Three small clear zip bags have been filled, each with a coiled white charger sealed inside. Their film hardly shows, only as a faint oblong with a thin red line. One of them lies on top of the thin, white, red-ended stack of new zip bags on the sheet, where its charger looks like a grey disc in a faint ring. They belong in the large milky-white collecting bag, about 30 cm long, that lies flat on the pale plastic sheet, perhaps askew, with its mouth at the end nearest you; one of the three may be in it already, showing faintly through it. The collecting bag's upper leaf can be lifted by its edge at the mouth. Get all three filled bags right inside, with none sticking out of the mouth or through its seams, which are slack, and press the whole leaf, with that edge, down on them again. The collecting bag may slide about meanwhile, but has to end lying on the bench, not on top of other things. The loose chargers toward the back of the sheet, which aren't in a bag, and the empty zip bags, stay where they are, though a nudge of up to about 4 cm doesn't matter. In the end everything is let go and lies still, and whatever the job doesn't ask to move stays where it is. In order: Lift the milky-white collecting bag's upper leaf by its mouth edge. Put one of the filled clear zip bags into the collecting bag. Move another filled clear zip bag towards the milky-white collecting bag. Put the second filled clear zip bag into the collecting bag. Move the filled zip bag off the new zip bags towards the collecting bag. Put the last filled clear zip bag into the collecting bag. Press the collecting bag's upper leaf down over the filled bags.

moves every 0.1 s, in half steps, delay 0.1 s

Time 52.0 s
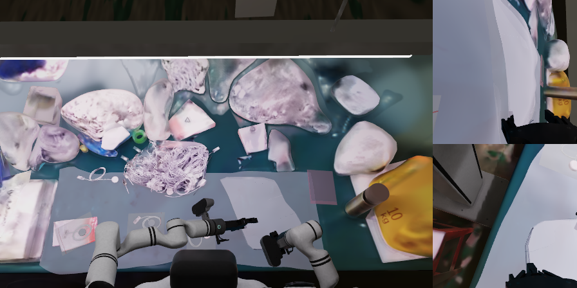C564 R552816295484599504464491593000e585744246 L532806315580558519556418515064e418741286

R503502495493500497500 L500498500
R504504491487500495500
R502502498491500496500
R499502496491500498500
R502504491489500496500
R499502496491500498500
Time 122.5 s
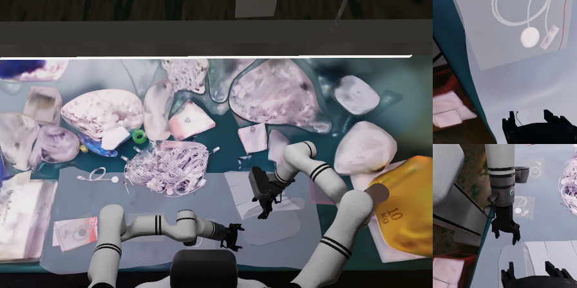C564 R534774321472593476477518596064e582685297 L520806301555583500516490598062e423731297

R457474491505496497500 L445486512499498513500
R461480490509490494500 L445486512499498513500e476502493
R463486489514488489500 L445486512501498512500e477510488
R466496485519484484500 L444490508499496513500
R466500485523478481500e466478513 L445488510499496513500
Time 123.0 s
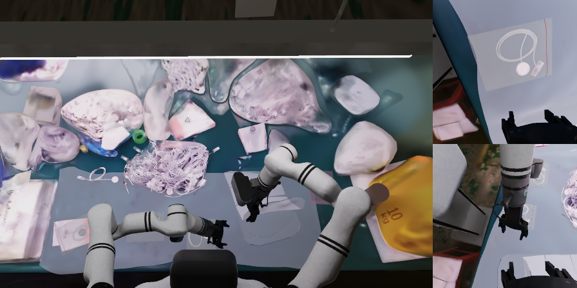C564 R523770317479596481473513595064e578680298 L506803303545589500515492599063e417728297

R468502484523476481500e457482517 L443488512499496513500
R464504483523476481500 L445486512499498513500e481496496
R464512485519474484500 L445486512499498513500e482500494
R461516488516470488500 L444488508499498513500
R461524490509470492500 L445490510499496513500
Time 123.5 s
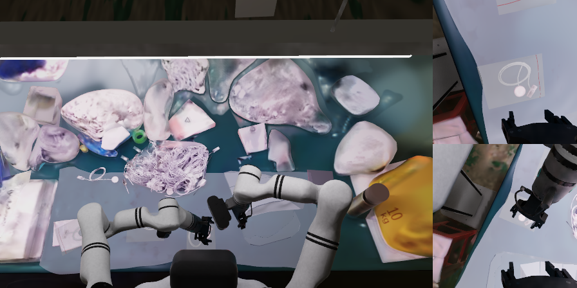C564 R514772313497600497455502589064e566675302 L491800306534594500514495599063e412726297

R459530490505468495500 L445492512499494513500
R460536492502466498500 L446498514498492511500e479502490
R460538492500464500500 L446502514500492508500e479510486
R460540494500468500500 L445508512498490509500
R460540492500468500500 L446506514498488511500
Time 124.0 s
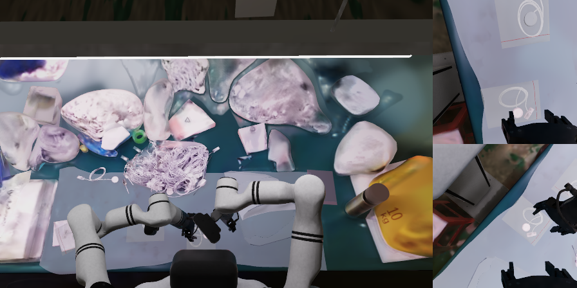C564 R504780310500600499431500573064e554680307 L477800309524597500508497600063e407724296

R458540493500466500500e461544510 L446508516498486511500
R460540492500466500500e461544508 L446508516498488509500e480508484
R461542490500468500500 L444508514498488509500e480512482
R461540492500468500500 L444510514498486509500
R460538492500468500500 L446510514498488511500
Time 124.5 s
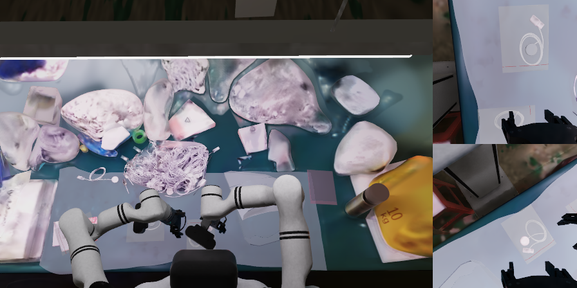C564 R494790309499600500413500549064e543689309 L463802313515599501498499600063e402724293

R460540492500468498500 L444508516500488510500
R460540492500466498500 L444508516500488508500
R461538492500468500500 L446508514498488509500
R476524495500482500500 L467504509499492506500e496510491
R481520496500486500500 L475504507499494504500e498514490
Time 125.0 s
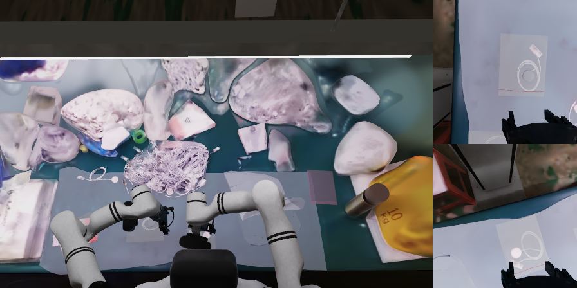C564 R484799307500600499403500523064e533697308 L450804317507600501489499599063e398723291

R482520500502482500500 L476506503499494504500
R481520498500484500500 L475506505499492504500
R483516497500488500500e484524493 L479504507498494502500
R487512499500490500500 L481502506498496502500
R493512497500490498500 L486502503
